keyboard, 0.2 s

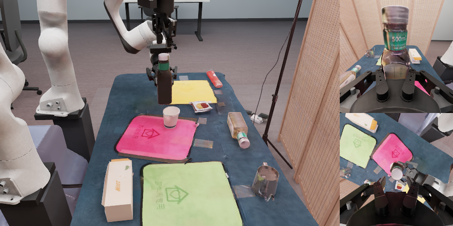R -22 272 955, 0 100 0, -54 0 84, 58. L -24 440 957, 13 31 -94, -99 0 -14, 50. Camera 659, 0 52 85, 100 0 0

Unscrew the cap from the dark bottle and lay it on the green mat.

R> a1 f14 k1 L> x21
